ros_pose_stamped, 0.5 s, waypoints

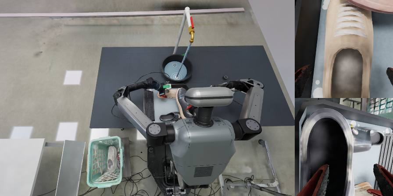R 213 -67 174, -25 47 -85, -7 87 50, 50. L 400 95 80, 0 -58 -81, -100 1 0, 91. Camera -67 288 1166, 36 -2 -93, -6 -100 0
right_pose: {position: {x: 0.2127, y: -0.0665, z: 0.1737}, orientation: {x: 0.066, y: -0.959, z: -0.251, w: 0.111}}
right_gripper: {position: 0.0504}
left_pose: {position: {x: 0.4001, y: 0.0950, z: 0.0802}, orientation: {x: 0.671, y: -0.676, z: 0.216, w: 0.216}}
left_gripper: {position: 0.0909}

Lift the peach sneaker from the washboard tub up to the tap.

right_pose: {position: {x: 0.2005, y: -0.0471, z: 0.1362}, orientation: {x: 0.063, y: -0.959, z: -0.250, w: 0.116}}
right_gripper: {position: 0.0506}
left_pose: {position: {x: 0.4005, y: 0.0726, z: 0.0520}, orientation: {x: 0.669, y: -0.677, z: 0.217, w: 0.216}}
left_gripper: {position: 0.0914}
